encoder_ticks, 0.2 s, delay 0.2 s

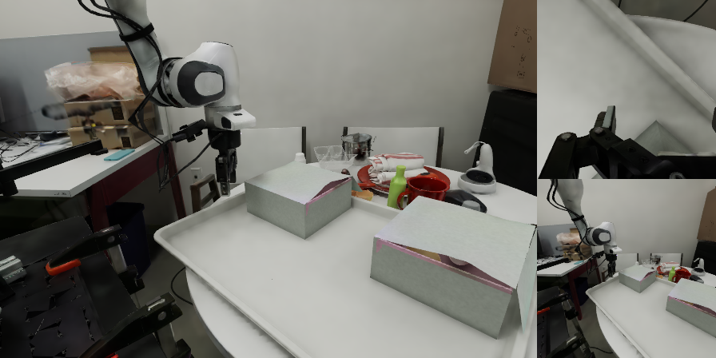R joints 37 41 -12 -119 20 155 54, 507 220 75, -5 0 -100, 70 71 -3, 83. Camera 142 -382 390, 59 71 -39, 75 -66 -6
2467,2511,1910,691,2271,3812,2665,83

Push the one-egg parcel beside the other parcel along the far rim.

2506,2600,1856,851,2319,3723,2913,83
